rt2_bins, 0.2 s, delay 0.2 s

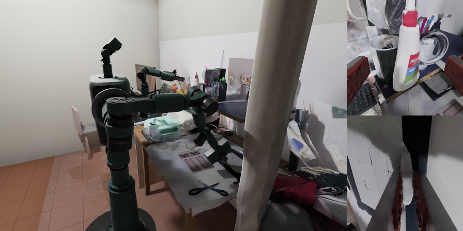R 599 -167 37, 53 0 -85, -85 0 -53, 8. L 499 245 485, 85 -48 -21, -49 -87 0, 66. Camera -37 -916 680, 35 87 -34, 93 -37 0

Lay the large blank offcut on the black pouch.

0 128 128 128 128 128 128 178 128 128 128 128 128 128 63
